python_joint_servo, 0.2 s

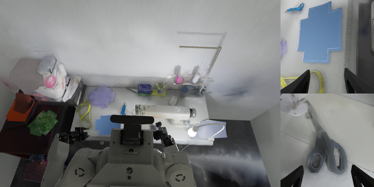R joints 37 -21 5 128 -6 -47 9, 339 -187 72, 61 26 -75, 39 -92 0, 70. L joints -47 32 28 -121 -14 -17 63, 285 366 126, 40 -58 -71, -90 -9 -43, 50. Camera -100 -25 1420, 50 -1 -86, 3 -100 2
right.servo_j([0.641, -0.371, 0.091, 2.236, -0.112, -0.813, 0.165])
right.gripper.move(0.070)
left.servo_j([-0.825, 0.553, 0.495, -2.119, -0.252, -0.303, 1.099])
left.gripper.move(0.050)

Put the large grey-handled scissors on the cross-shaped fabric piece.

right.servo_j([0.632, -0.395, 0.103, 2.220, -0.107, -0.806, 0.182])
left.gripper.move(0.051)
